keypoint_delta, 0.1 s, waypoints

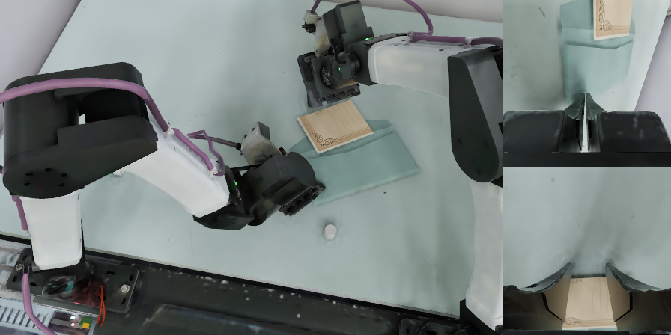R 144 671 553, -19 82 54, 94 0 34, 46. L 117 669 349, 50 57 65, 60 -77 22, 0. Camera 689, 0 87 50, 100 0 0

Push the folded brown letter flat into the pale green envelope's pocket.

R507496474502511483511511485 L496507498496507499489512496
